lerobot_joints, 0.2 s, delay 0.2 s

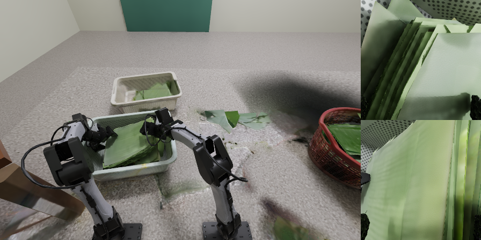R joints 33 117 93 -17 -22 39, 434 132 151, 38 68 -63, 23 -72 -65, 94. L joints 28 114 91 -54 29 -14, 417 356 102, 40 -34 -85, 50 -70 51, 94. Camera -120 -42 820, 69 0 -72, -1 -100 -1
{"right_j1.pos": 33.4, "right_j2.pos": 117.4, "right_j3.pos": 92.9, "right_j4.pos": -17.5, "right_j5.pos": -21.7, "right_j6.pos": 38.6, "right_grip.pos": 100, "left_j1.pos": 27.6, "left_j2.pos": 114.3, "left_j3.pos": 91.4, "left_j4.pos": -53.6, "left_j5.pos": 28.9, "left_j6.pos": -13.8, "left_grip.pos": 100}

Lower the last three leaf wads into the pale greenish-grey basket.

{"right_j1.pos": 35.0, "right_j2.pos": 118.2, "right_j3.pos": 92.6, "right_j4.pos": -12.8, "right_j5.pos": -26.8, "right_j6.pos": 39.3, "right_grip.pos": 100, "left_j1.pos": 26.7, "left_j2.pos": 113.7, "left_j3.pos": 92.3, "left_j4.pos": -55.9, "left_j5.pos": 35.5, "left_j6.pos": -13.3, "left_grip.pos": 100}
